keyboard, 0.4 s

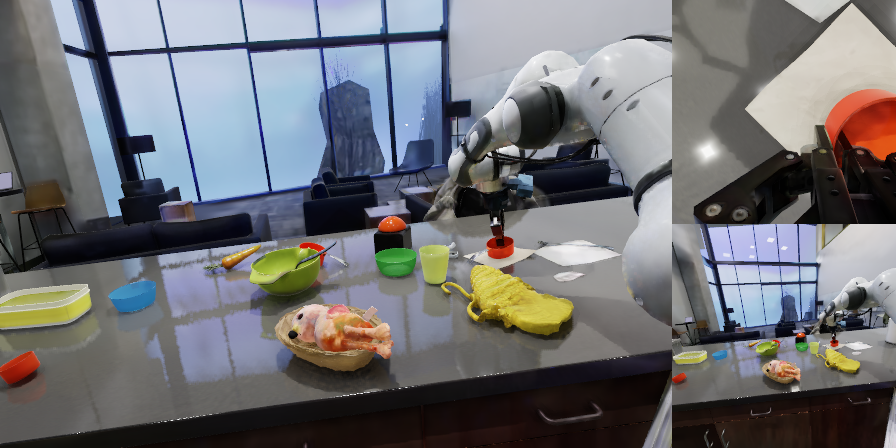R 452 389 1083, 16 99 6, -43 13 -89, 4. Camera 425, -3 25 97, 99 11 0

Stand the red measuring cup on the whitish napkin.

> x4
